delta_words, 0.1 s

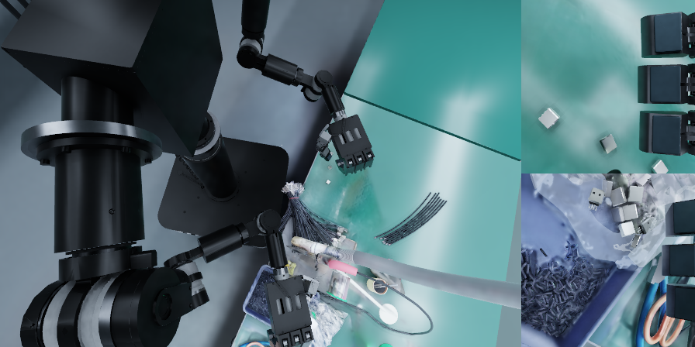R 99 850 -161, -10 99 -4, 45 9 89, 58, tips -112 -57 137, -119 -125 136, -95 -144 136, -71 -163 128. L 276 852 333, 2 99 12, 84 5 -54, 23, tips -112 69 128, -96 96 125, -73 116 125, -50 133 117. Base. Camera 920, 0 95 32, 100 0 0

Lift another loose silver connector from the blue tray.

R left 4 down 12 near 11 tipnear 7 ccw 10 tipleft 2 close 28t500492495i517522493m517523493r516523493 L right 0 tipaway 0 close 1t500500500i500500500m500500500r500500500 B500500500
